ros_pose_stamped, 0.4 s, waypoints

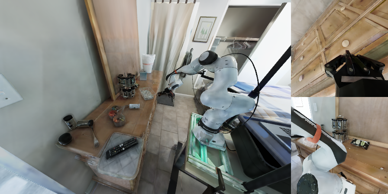R 516 -409 182, 66 15 -74, 27 87 41, 0. Camera 234 598 801, 38 -75 -54, -88 -47 4
pose: {position: {x: 0.5159, y: -0.4086, z: 0.1824}, orientation: {x: 0.200, y: 0.911, z: 0.153, w: 0.326}}
gripper: {position: 0.0001}

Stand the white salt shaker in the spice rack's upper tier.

pose: {position: {x: 0.4847, y: -0.3765, z: 0.2843}, orientation: {x: 0.170, y: 0.964, z: 0.065, w: 0.196}}
gripper: {position: 0.0000}
